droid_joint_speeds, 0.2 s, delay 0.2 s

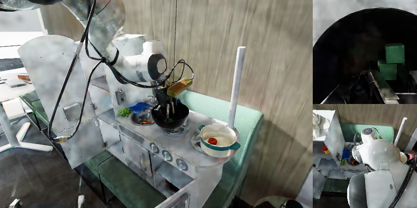R joints -28 23 -7 -112 -12 141 -78, 506 -395 479, -3 -20 -98, -78 61 -11, 43. Camera -162 -318 880, 90 -2 -43, -3 -100 0

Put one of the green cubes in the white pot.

[-0.05, -0.01, 0.06, -0.01, 0.03, -0.02, -0.06, 0.97]
